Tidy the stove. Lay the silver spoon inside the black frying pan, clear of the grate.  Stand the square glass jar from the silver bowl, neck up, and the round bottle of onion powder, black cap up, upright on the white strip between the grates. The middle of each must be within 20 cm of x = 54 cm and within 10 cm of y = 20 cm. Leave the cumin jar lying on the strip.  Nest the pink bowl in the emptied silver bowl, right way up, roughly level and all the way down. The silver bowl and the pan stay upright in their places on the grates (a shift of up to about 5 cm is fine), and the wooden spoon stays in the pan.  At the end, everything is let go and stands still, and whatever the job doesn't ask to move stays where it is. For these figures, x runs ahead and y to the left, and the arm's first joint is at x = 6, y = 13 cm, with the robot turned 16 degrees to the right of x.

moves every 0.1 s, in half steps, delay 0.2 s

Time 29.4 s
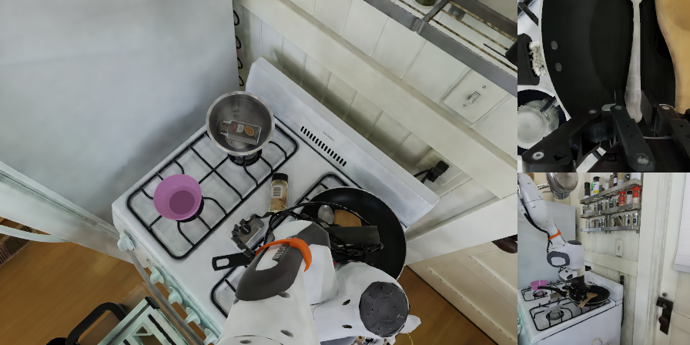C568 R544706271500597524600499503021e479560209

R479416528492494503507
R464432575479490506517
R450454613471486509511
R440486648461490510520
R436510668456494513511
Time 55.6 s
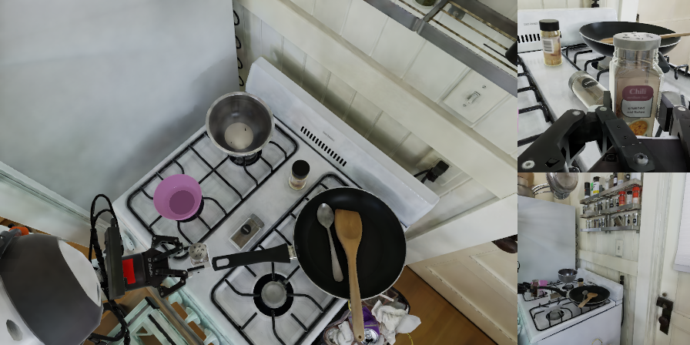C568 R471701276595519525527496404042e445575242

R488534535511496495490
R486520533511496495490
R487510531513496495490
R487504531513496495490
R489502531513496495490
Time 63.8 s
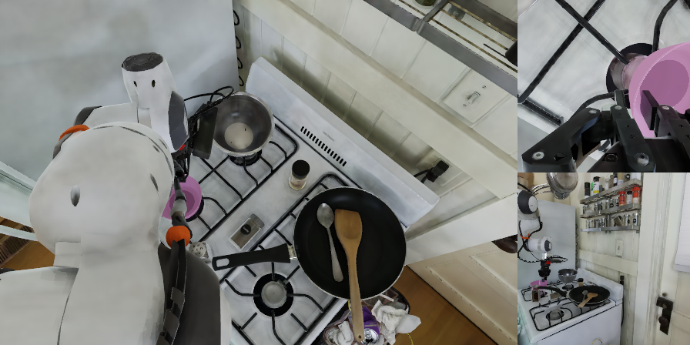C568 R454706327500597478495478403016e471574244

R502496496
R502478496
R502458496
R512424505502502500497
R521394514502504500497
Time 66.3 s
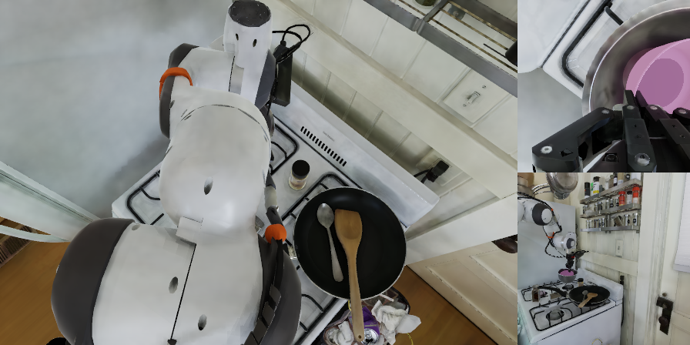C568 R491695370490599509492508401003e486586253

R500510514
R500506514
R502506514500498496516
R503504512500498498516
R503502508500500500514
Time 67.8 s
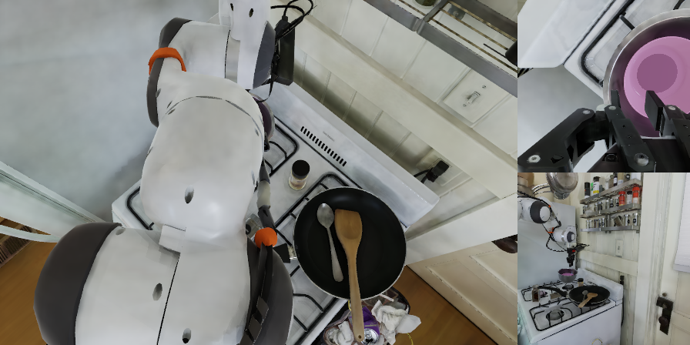C568 R493680373494599510495510401030e484583251

R473456455488502497506
R486482464492504499500
R495496469492504499500
R497498470492504499500
R497498472494504499500
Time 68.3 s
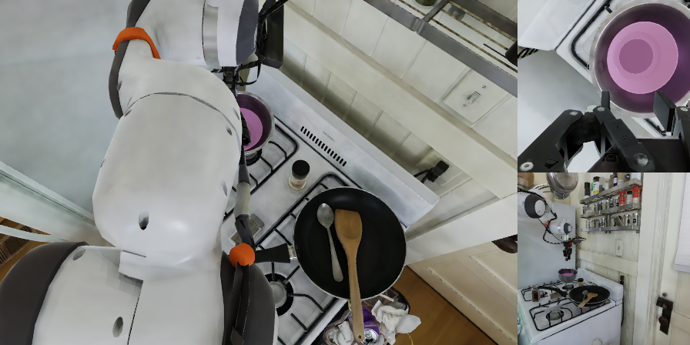C568 R488668369497600505497505400046e480578247

R497496475496504500500
R496494481
R498494484
R499494488
R499496492
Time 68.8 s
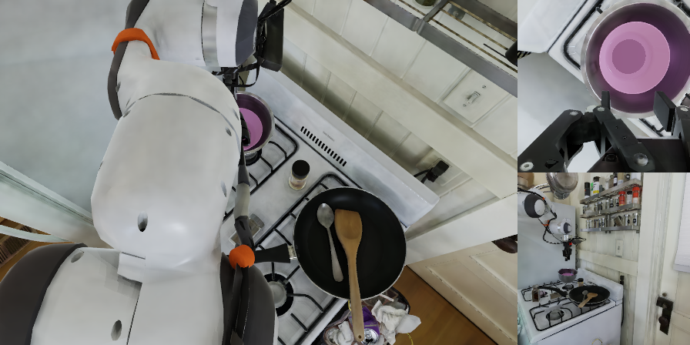C568 R488668366497600503495503400046e480578246

R500500498
hold
R500502504
R500502504
R501502506
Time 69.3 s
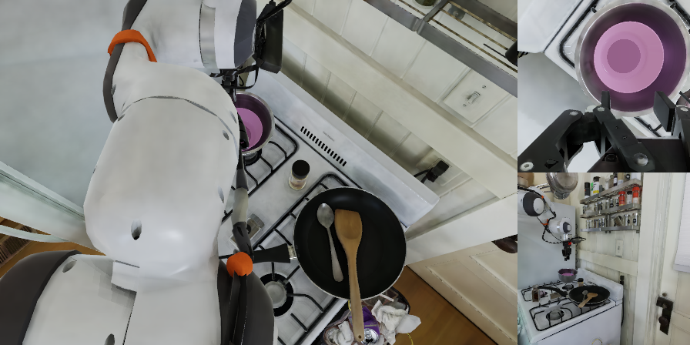C568 R488667364497600502495502400046e480577245

R501502506
R501502506
R501502506
R499502506
R499502506
R499502506
R499502506
R499502506
R499502506
R499502506
R500502504
R500502504
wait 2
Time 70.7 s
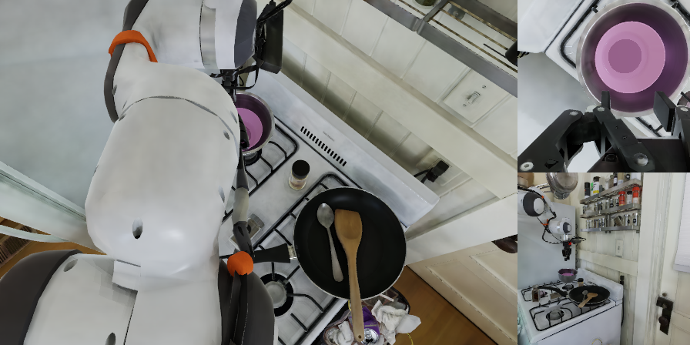C568 R488667365497600503495503400046e480577245

done
